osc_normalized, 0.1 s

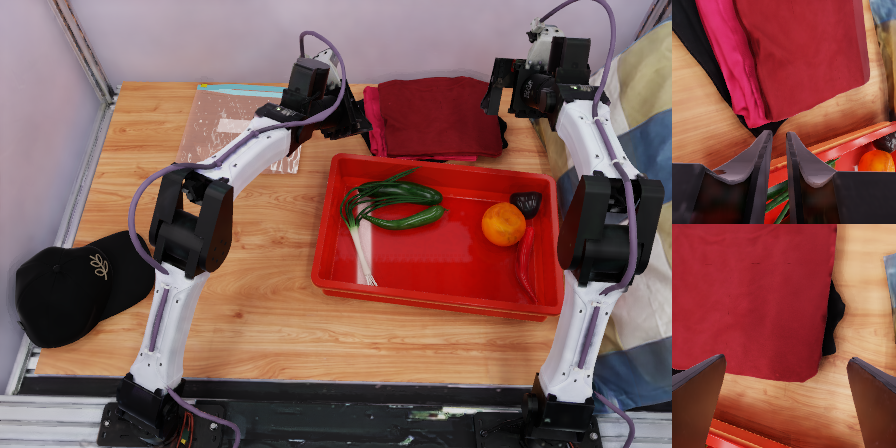R 588 -300 152, 77 22 -60, 13 -97 -18, 89. L 552 -22 125, 62 -59 -52, -18 -76 63, 11. Camera -177 5 963, 51 2 -86, 3 -100 -1

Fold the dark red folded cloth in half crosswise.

[0.017, -0.006, -0.020, -0.003, -0.001, -0.012, -1.00, 0.010, -0.031, -0.030, -0.019, 0.003, -0.003, 0.75]
